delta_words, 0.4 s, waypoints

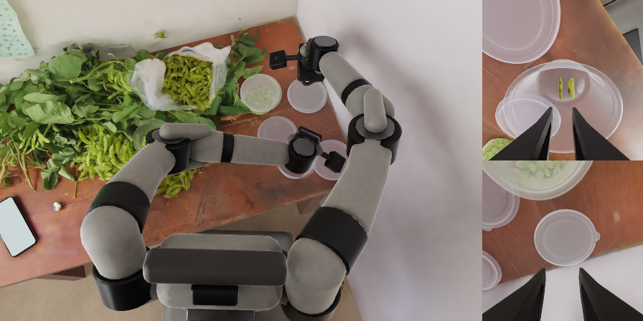R 192 1063 569, 1 100 1, 3 -1 100, 33. L 167 1108 348, 0 100 0, -44 0 -90, 20. Camera 1186, 1 96 29, 100 -1 0

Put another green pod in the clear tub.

R right 0 open 1 L left 1 up 49 away 2 ccw 1 open 1
